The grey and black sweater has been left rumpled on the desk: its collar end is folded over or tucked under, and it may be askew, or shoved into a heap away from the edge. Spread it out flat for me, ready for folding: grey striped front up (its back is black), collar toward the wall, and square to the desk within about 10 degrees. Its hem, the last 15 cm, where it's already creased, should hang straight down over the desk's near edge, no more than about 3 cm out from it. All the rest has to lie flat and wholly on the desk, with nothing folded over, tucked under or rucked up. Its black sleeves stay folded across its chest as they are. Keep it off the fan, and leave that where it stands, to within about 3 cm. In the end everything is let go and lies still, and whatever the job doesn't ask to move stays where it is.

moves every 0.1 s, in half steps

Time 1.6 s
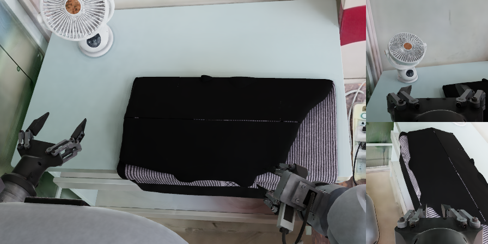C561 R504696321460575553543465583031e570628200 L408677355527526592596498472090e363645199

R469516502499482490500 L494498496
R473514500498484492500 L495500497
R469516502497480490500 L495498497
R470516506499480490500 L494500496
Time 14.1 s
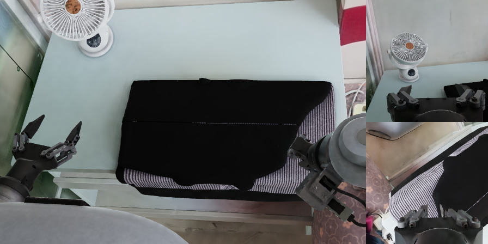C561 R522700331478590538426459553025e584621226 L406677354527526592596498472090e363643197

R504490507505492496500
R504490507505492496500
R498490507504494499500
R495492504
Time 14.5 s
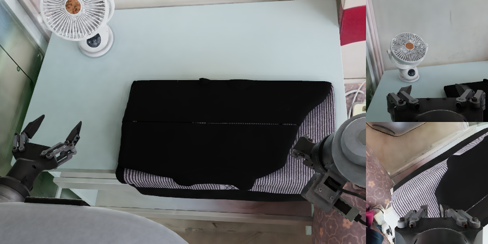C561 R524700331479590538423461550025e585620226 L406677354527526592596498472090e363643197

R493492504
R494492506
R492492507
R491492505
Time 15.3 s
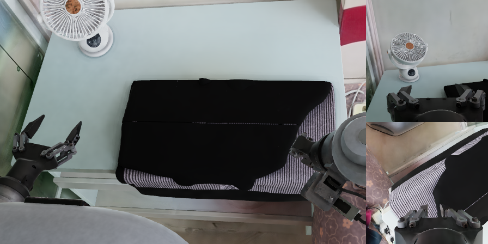C561 R523699332478589539423460549025e585620226 L406677354527526592596498472090e363643197

hold
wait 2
R494518508
R490532514
R489538510
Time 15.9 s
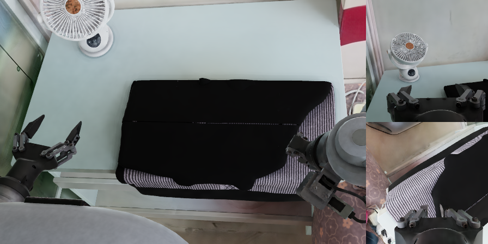C561 R522702334478589540423459548025e583625227 L406677354527526592596498472090e363643197

R494528508
R496524506
R497522505
R497520503
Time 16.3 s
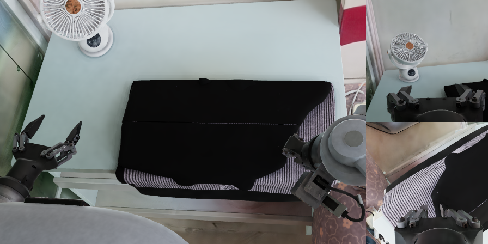C561 R520706335478589540423459548025e581629228 L406677354527526592596498472090e363643197

R499516503
R499514503
R499514503
R499516503
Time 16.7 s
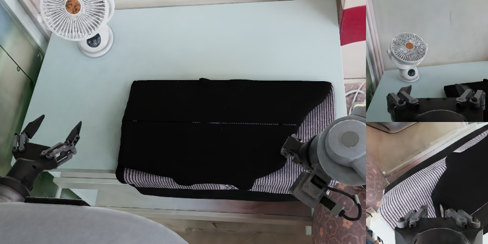C561 R520709336478589539423459548025e580632229 L406677354527526592596498472090e363643197

R499514503
R500510500
R499506498
R499506498
R499506498
R501506496
R501504496
R501504497
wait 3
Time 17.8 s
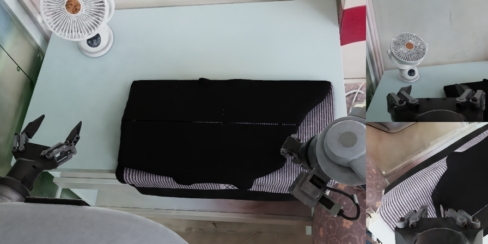C561 R520710337478589540423459548026e579633229 L406677354527526592596498472090e363643197

hold
R499502498500500500474
R499502498500500500474
R503502497500500500484
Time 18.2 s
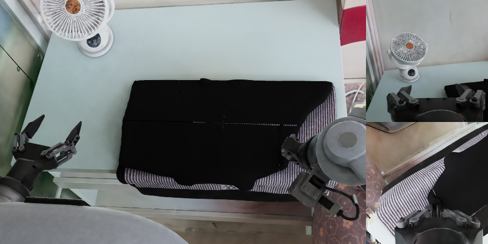C561 R519710337477589540423458548009e579633229 L406677354527526592596498472090e363643197

R503502497500500500491
R504502499499500498491
R502500499499500498491
hold
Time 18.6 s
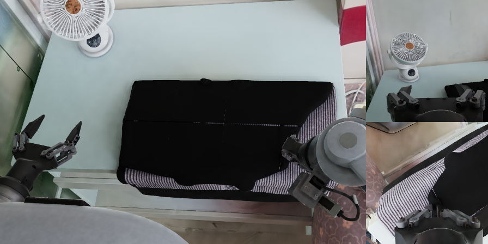C561 R519710336477589540423459548009e579633229 L406677354527526592596498472090e363643197

hold
hold
hold
R500478500501502497491
R499454498505504496491
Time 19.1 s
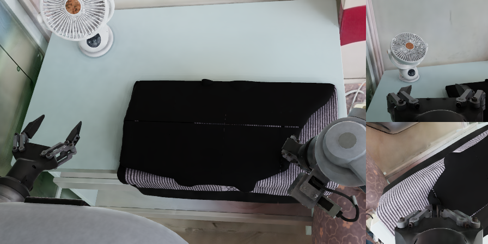C561 R520708335479590539423460550009e580632229 L406677354527526592596498472090e363643197

R497434509511502494491
R494426519515502495491
R492422526515502495491
R493420530517502494491
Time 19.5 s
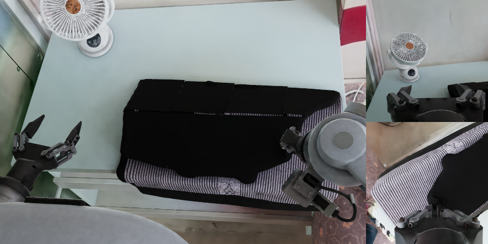C561 R520697337484588546422461549009e581628229 L406677354527526592596498472090e363643197

R492442526514502498491
R492470515506500500491
R495484510
R497488509
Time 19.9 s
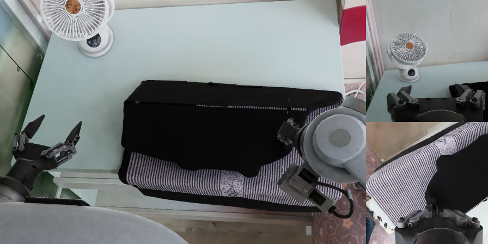C561 R520693338486587548422460548009e582628229 L406677354527526592596498472090e363643197

R497488509
R497488509
R496490508
R497494505
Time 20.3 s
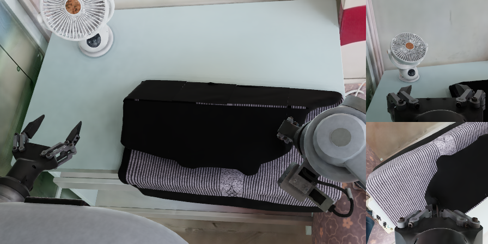C561 R520692339485586549422460548009e582628230 L406677354527526592596498472090e363643197

R497496503
R499496503
hold
hold
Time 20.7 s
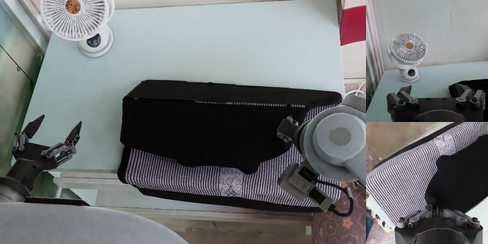C561 R519691340485586549422459547009e582628230 L406677354527526592596498472090e363643197

hold
hold
R501502496492498513491
R499504492485498526491
R515508493482498527491
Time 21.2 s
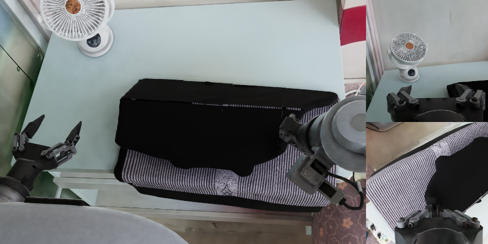C561 R517691338472586543427453549009e583625229 L406677354527526592596498472090e363643197

R516510491480498528491
R517506494480500530491
R516504499482502529491
R516500503482506527491
